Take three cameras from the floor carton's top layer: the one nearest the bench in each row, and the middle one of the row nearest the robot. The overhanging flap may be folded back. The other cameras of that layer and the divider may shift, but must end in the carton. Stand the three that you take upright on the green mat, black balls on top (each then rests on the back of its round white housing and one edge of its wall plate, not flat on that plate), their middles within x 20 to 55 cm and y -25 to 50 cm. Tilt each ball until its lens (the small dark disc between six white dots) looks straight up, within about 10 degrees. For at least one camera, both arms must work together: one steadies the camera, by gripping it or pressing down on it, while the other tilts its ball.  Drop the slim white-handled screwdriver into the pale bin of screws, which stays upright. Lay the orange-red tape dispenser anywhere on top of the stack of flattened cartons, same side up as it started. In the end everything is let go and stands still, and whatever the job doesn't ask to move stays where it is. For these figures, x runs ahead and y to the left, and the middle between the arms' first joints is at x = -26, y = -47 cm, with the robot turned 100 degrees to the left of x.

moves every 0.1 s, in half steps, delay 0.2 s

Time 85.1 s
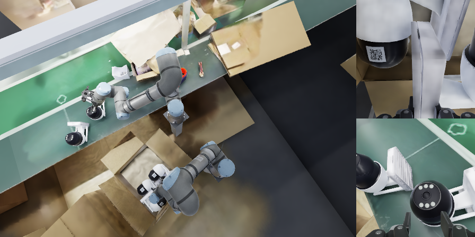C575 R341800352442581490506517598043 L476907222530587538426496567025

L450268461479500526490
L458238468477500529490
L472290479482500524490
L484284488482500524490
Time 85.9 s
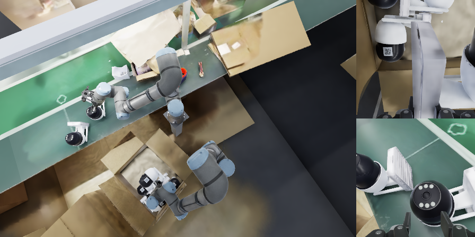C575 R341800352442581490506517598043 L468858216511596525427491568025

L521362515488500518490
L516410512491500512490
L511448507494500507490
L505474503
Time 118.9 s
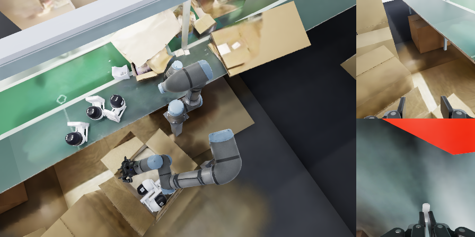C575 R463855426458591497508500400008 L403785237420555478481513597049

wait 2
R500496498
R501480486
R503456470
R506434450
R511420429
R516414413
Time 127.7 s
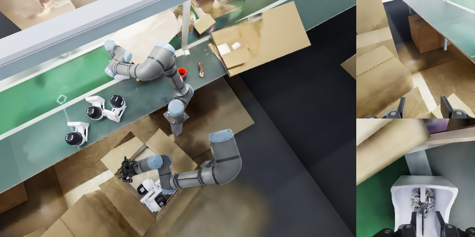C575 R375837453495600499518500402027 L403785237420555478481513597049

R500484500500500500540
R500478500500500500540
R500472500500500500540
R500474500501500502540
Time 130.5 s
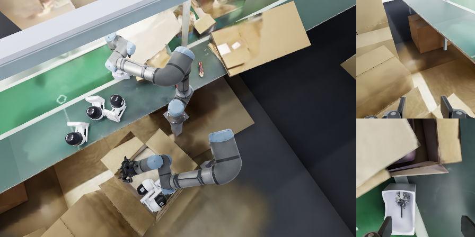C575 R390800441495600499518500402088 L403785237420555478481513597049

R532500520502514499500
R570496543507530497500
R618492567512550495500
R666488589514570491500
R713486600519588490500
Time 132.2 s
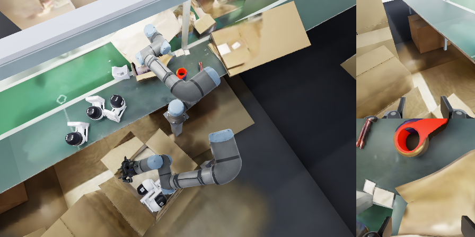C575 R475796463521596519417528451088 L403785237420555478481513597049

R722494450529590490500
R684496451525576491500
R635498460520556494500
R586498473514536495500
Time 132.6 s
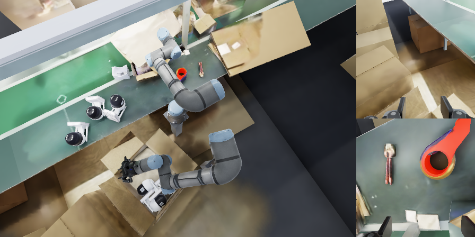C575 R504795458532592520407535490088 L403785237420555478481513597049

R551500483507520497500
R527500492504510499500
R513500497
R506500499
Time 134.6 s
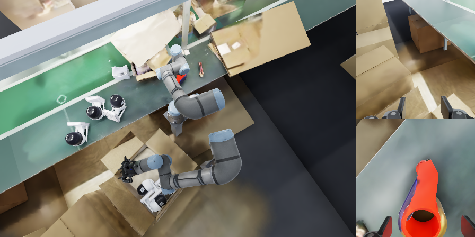C575 R498829435504600502406503533088 L403785237420555478481513597049

R493512488499504506500
R495506495
R499502498
hold
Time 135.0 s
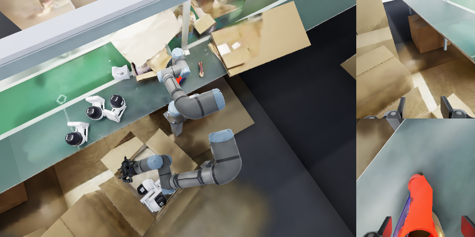C575 R497832432500600500407500536088 L403785237420555478481513597049

hold
hold
hold
R505510503500504498500
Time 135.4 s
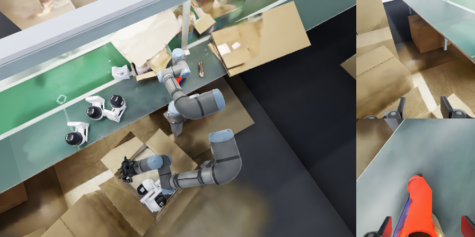C575 R496832432499600500407499537088 L403785237420555478481513597049

R508520508500510498500
R512532511500514498500
R516538512498518500500
R516542512498518500500
R516544512498518500500
R510546509500514500500
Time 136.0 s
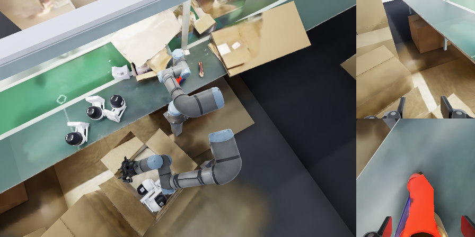C575 R498836433500600500409500542088 L403785237420555478481513597049

R509548506500510500500
R505550503500506500500
R503550503
R502550500
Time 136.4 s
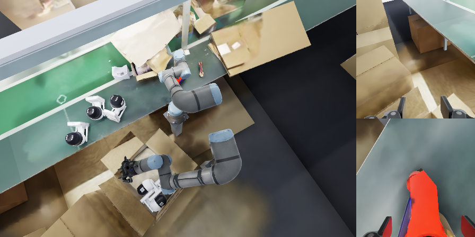C575 R499841434500600500412500547088 L403785237420555478481513597049

R500548500
R500540500
R500536500
R500532500
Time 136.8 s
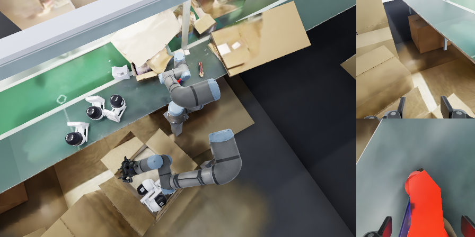C575 R499847435500600500412500547088 L403785237420555478481513597049

R500532500
R500526498
R500518498
R500510498
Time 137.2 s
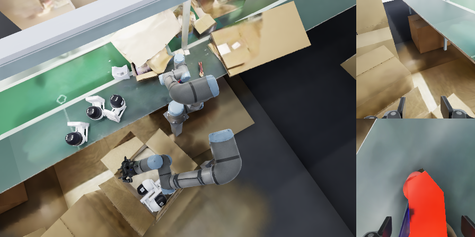C575 R499851435500600500412500547088 L403785237420555478481513597049

R500506500500500500460
R500504500500500500460
R500502500500500500460
hold
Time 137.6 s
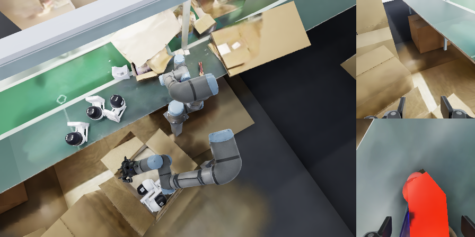C575 R499852434500600500412500547088 L403785237420555478481513597049

R500500500500500500460
R500500500500500500460
R500500500500500500460
R500500502500500500460
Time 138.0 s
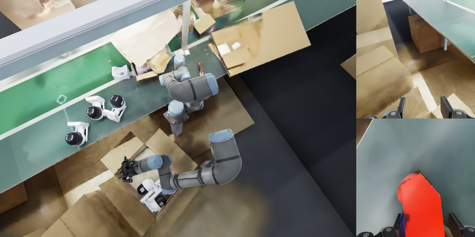C575 R499852434499600500412500548062 L403785237420555478481513597049

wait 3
R500488502
R500476502
R500470502
R500460502
R500456502
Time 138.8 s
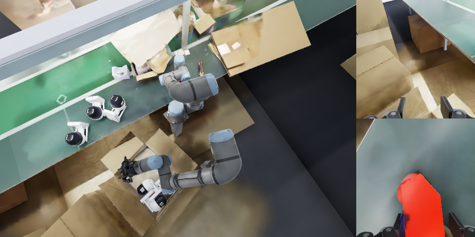C575 R499851434500600500412500548062 L403785237420555478481513597049

R500458502
R500468502
R500478502
R500486502
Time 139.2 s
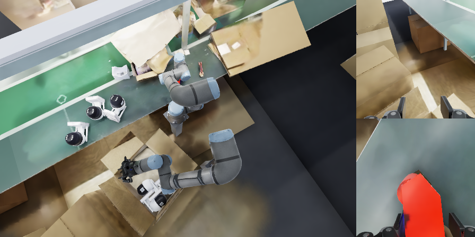C575 R499846434500600500412500548062 L403785237420555478481513597049

R500490502
R500494502
hold
hold
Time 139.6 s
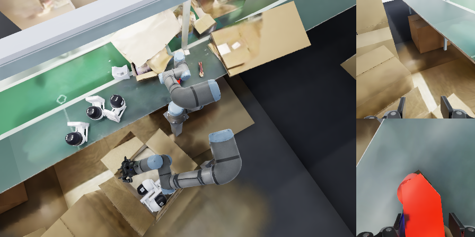C575 R499845434499600500412500548062 L403785237420555478481513597049

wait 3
R501500506
R504492519500504500490
R511480542500508500490
R518466570500512500490
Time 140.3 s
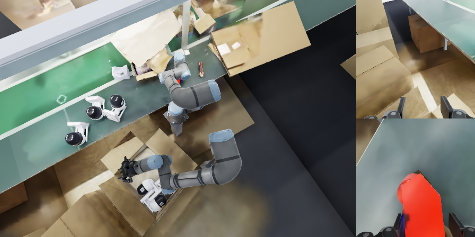C575 R499844435499600500412500548062 L403785237420555478481513597049

R530452598500518500490
R546440628500522500490
R565432653500526500490
R588426675500530500490
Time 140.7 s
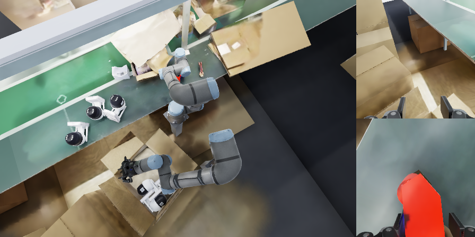C575 R501840444499600500415499552062 L403785237420555478481513597049

R615426692500534500490
R643426702500538500490
R619446656500530500490
R644450655498532500490
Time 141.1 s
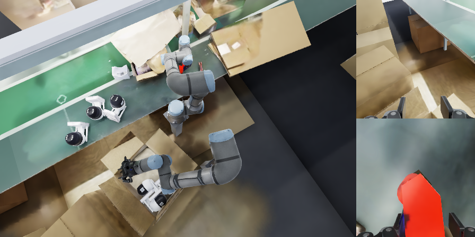C575 R512831466499600501422499563062 L403785237420555478481513597049

R671454653498532500490
R709456660498536500490
R674466625500530500490
R700472619500532500490
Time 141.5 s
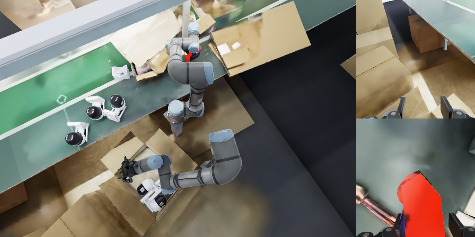C575 R530825485500600500432500573062 L403785237420555478481513597049

R724480606500534500490
R758486600500536500490
R711492574500530500490
R726498560500530502490
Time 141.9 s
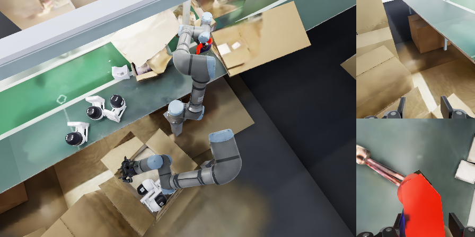C575 R555821500500600500442500582062 L403785237420555478481513597049

R735504541500530502490
R753508527500532502490
R702508515500526500490
R701514500500526500490
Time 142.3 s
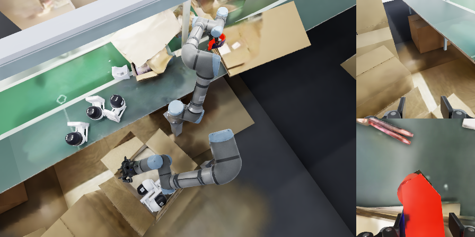C575 R583821508500600500453499589062 L403785237420555478481513597049

R692516488500524500490
R690520479500524500490
R677520474500522500490
R650518472498518500490
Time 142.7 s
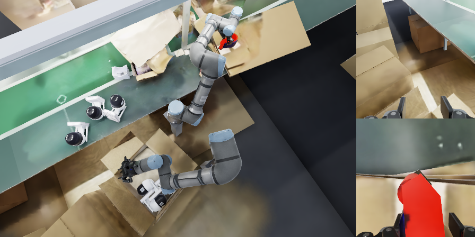C575 R607822508500600501463499593062 L403785237420555478481513597049

R611514475498514501490
R572510482498508501490
R542506487
R522504493
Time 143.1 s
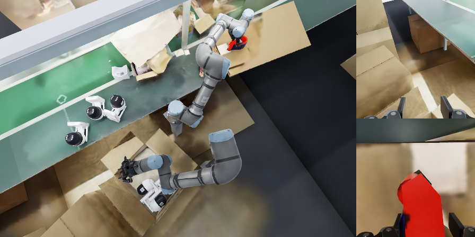C575 R624824505500600500470500595062 L403785237420555478481513597049

R509504496
R505502497
hold
hold
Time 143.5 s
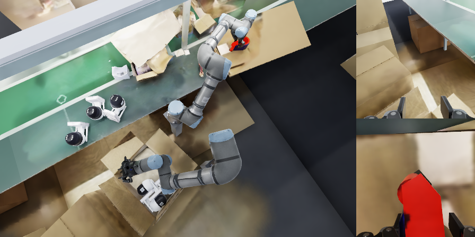C575 R627825504499600500471500596062 L403785237420555478481513597049

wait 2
R498506501
R498512501
R498516501
R498520501
R498520501
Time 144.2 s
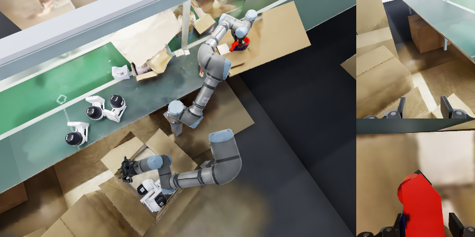C575 R627825504499600500471500596062 L403785237420555478481513597049

R498520500
R498518501
R498518501
R500516502
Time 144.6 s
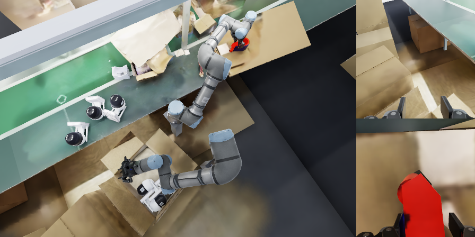C575 R627827504499600500471500596062 L403785237420555478481513597049

R500514502
R500514502
R498512500
R498512500
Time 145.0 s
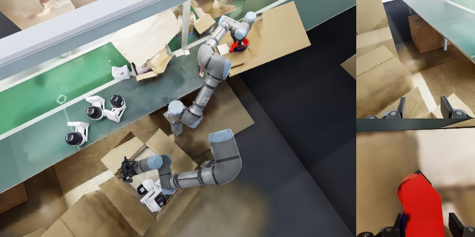C575 R627829504499600500471500596062 L403785237420555478481513597049

R498510500
R498510500
R500510502
R500510502
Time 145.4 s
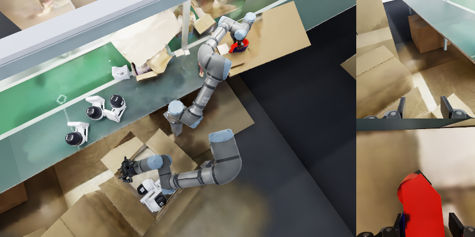C575 R627830504499600500471500596062 L403785237420555478481513597049

R500510502
R498510501
R498510500
R498510500
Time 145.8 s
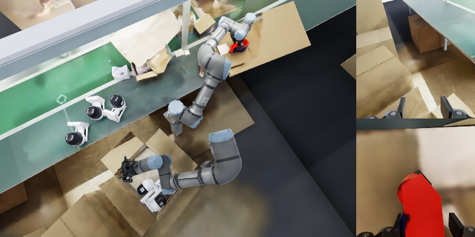C575 R627831504499600500471500596062 L403785237420555478481513597049

R498508500
R498506501
R500504502
hold
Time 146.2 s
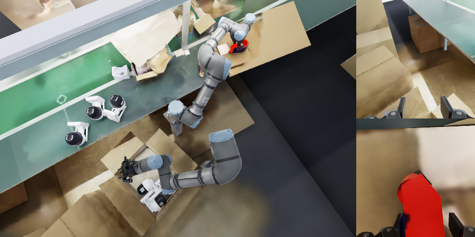C575 R627832504499600500471500596062 L403785237420555478481513597049

hold
R500500502500500500524
R500500502500500498524
R500498502502500499524
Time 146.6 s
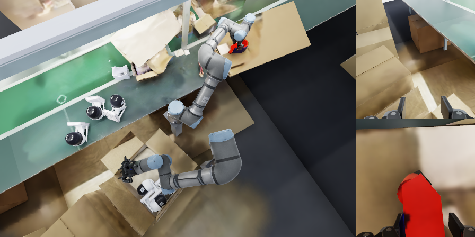C575 R627833504499600500471500596062 L403785237420555478481513597049

R500498500500500498524
R499498498500500500520
R500494498
R500496498
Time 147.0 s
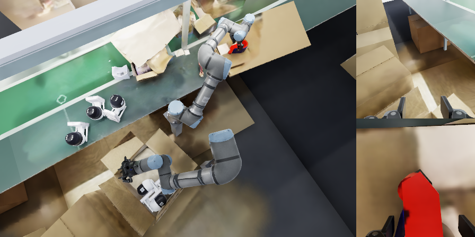C575 R627833505500600500471500596086 L403785237420555478481513597049

hold
hold
hold
hold
